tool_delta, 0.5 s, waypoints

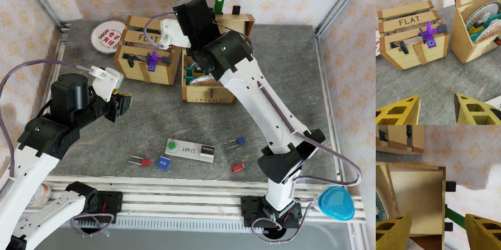R 25 510 454, -3 56 83, 4 -83 56, 58. L -198 596 298, 38 62 69, 88 0 -48, 37. Camera 844, -1 95 32, 100 1 0

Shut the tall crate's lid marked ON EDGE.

R500501513497495499501 L500500500500500500499
